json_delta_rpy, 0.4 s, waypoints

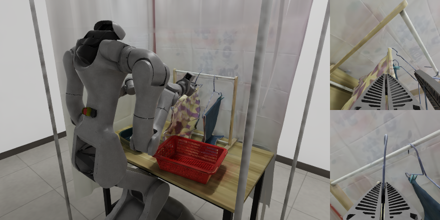R 613 -21 389, 98 18 -10, 12 -89 -44, 5. L 579 72 323, 90 -35 -27, -2 -64 77, 2. Camera -587 -772 734, 72 60 -34, 64 -77 0

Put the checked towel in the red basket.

{"right": {"position": {"x": 0.1, "y": -0.2, "z": 0.0}, "rotation": {"roll": 0.0, "pitch": 0.0, "yaw": -0.1}, "grip": 0.01}, "left": {"position": {"x": -0.1, "y": 1.4, "z": -0.8}, "rotation": {"roll": 0.0, "pitch": -0.1, "yaw": 0.3}, "grip": 0.00}}
